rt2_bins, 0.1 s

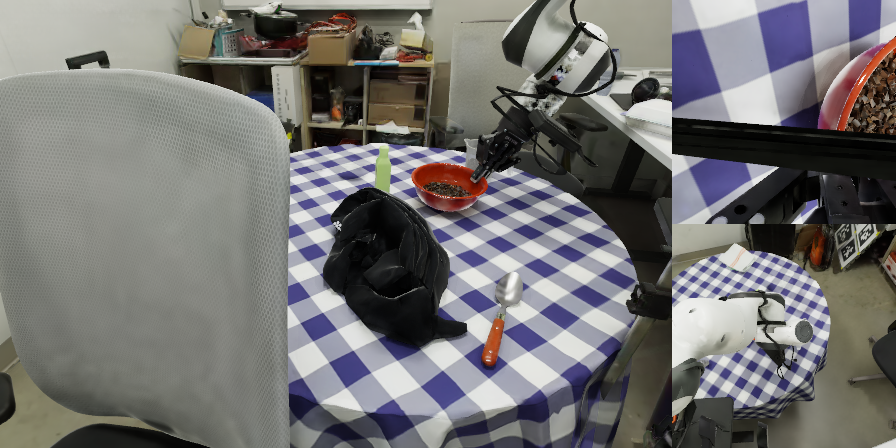R 469 -469 56, 42 31 -85, 61 60 52, 7. Camera 401 402 439, 37 -77 -52, -90 -43 -1

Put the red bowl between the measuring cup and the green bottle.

0 128 128 128 128 128 128 254
